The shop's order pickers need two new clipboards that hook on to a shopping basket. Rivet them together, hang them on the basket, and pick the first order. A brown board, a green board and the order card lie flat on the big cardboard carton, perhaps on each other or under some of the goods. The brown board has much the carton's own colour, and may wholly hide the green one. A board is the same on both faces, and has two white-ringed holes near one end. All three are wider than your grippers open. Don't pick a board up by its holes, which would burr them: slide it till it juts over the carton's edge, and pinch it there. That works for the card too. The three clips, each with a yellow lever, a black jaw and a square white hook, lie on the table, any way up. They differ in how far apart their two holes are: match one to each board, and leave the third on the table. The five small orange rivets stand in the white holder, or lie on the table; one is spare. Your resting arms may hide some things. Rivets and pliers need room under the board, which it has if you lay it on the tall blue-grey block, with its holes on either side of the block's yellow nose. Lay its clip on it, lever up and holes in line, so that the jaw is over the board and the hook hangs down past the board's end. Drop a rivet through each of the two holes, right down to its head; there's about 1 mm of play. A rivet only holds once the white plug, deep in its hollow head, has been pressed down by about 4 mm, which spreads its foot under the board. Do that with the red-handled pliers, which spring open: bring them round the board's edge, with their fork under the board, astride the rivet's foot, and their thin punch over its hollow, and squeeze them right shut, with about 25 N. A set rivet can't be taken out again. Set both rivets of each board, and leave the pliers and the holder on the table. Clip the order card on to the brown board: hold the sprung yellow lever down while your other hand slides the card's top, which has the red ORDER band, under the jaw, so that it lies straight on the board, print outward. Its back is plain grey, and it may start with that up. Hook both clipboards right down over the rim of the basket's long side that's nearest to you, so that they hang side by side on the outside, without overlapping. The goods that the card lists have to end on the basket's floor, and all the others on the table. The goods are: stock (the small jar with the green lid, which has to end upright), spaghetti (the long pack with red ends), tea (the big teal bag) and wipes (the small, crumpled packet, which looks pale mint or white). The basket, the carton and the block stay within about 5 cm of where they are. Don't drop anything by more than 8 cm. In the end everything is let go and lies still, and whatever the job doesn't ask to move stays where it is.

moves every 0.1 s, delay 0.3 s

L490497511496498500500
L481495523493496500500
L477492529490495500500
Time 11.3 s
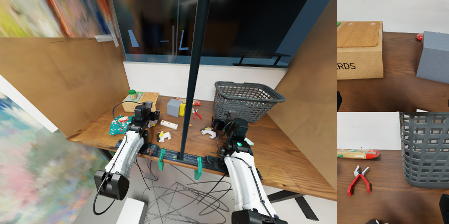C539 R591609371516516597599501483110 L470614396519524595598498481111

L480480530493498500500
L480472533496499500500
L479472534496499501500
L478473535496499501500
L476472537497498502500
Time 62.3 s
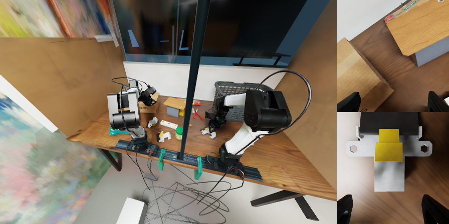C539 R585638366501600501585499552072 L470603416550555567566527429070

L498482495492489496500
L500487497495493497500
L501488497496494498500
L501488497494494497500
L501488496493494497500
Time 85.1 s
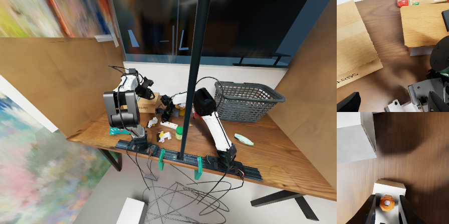C539 R488649400464593508521499598024 L467593412537571560585500448070

R501504499
R501504499
R501504499
R501504499
R501504499
R501504499
R501503499
R501503499
R501503499
R501503500
R501503500
R500503500500500499486
R501503500500500499486
R501503501500500499493
R502503501
R502503502
R502503501
R502503501501501498506
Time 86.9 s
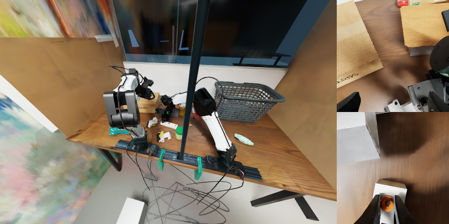C539 R488649399463593507521501598015 L467593412537571560585500448070

R502503502
R502503502
R502503501
R502503501
R502503501
R502503501
R502503501
R501495502502500499500
R501486502503500500500
R499478505504500502500
R497470507506501503500
R498460508506501503500
R499450509507501503500
R507440513507504504500
R514431518509507506500
R523423526511514507500
R520433528511513507500
R528437529510518506500
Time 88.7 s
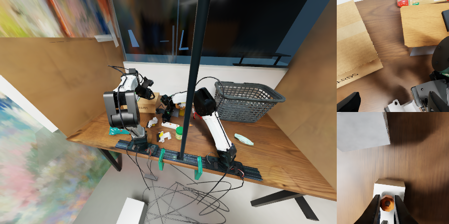C539 R491646396468595503521505598015 L467593412537571560585500448070

R534441527508522505500
R541436530508527506500
R547431532508529506500
R549433530508530506500
R548435529508530505500
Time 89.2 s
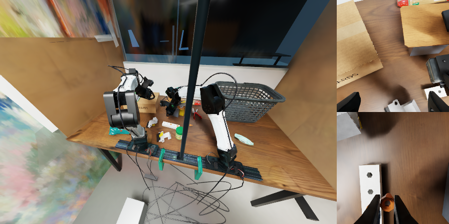C539 R501632404467593513538501592015 L467593412537571560585500448070

R547434529508530505500
R531441523509521505500
R527454517508519503500
R525465508505516502500
R527471506503516501500
